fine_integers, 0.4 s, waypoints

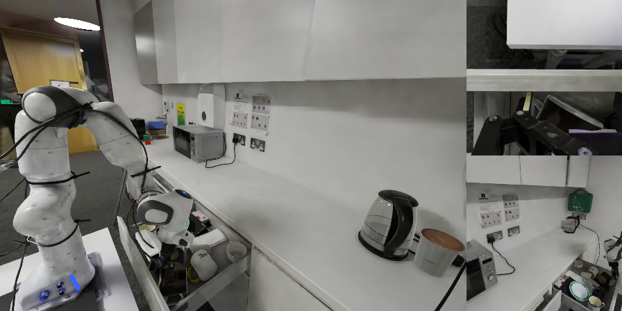R 229 -219 -95, -40 0 -92, -1 100 1, 88. Camera 74 -788 571, 64 70 -31, 74 -67 4
22872,-21886,-9517,152,-27341,-81,8800

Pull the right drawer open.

20071,-21353,-8923,-47,-27035,17,8800
